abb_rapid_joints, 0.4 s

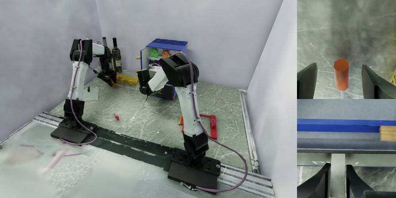R joints 52 116 63 27 51 20, 394 3 96, 96 -3 -28, -3 -100 1, 12. L joints 10 131 105 -62 -1 -77, 441 358 33, 4 1 -100, 100 -4 4, 47. Camera -447 -266 627, 77 29 -58, 35 -94 0
T_ROB_R: MoveAbsJ [52.5,115.7,62.7,26.6,50.9,20.2], vmax, fine, tool0;
T_ROB_R: g_MoveTo 12.3;
T_ROB_L: MoveAbsJ [9.7,131.1,105.3,-61.9,-0.9,-76.8], vmax, fine, tool0;
T_ROB_L: g_MoveTo 46.6;

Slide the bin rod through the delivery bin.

T_ROB_R: g_MoveTo 9.7;
T_ROB_L: MoveAbsJ [9.8,130.1,103.3,-59.3,-0.1,-76.8], vmax, fine, tool0;
T_ROB_L: g_MoveTo 46.0;
